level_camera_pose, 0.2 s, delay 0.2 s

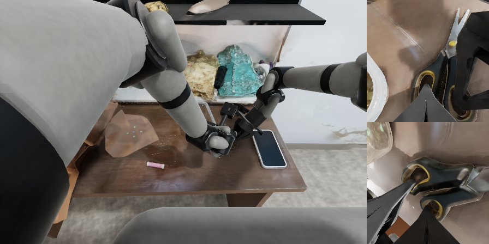R 175 502 397, -60 75 -27, 77 63 4, 0. L 144 503 420, 37 70 62, 85 1 -52, 0. Base. Camera 527, 0 72 69, 100 -1 0
R544625349440575473577563504000 L536626355537570562585501448000 B500500500

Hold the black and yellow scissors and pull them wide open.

R543627349440575473577563504000 L536627356537569562586501448000
